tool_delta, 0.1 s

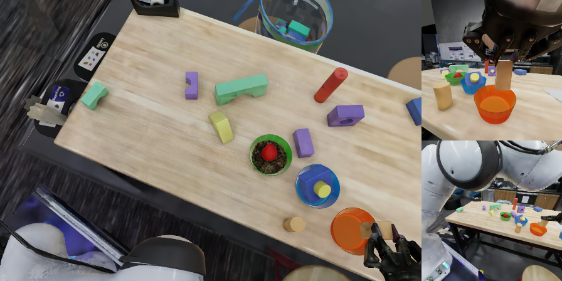R 393 733 16, 5 54 84, 100 -1 -6, 36. Camera 876, 0 95 30, 100 0 0

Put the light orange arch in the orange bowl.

R496500504500499499464
